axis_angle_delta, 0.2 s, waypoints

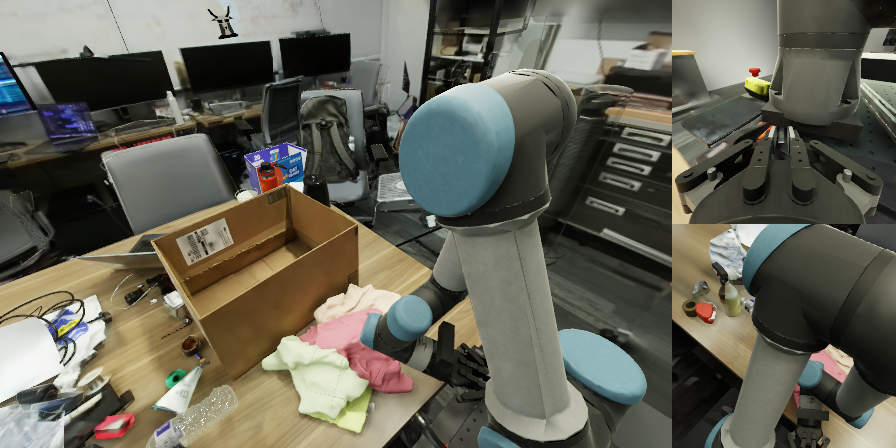R 94 -27 81, -91 -25 -32, -27 96 0, 17. Camera 170 406 765, 48 -65 -59, -83 -56 -5

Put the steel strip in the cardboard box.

position: -0.1 -0.1 -0.1; rotation: -0.01 0.15 -0.99 0.1; gripper: 1.7
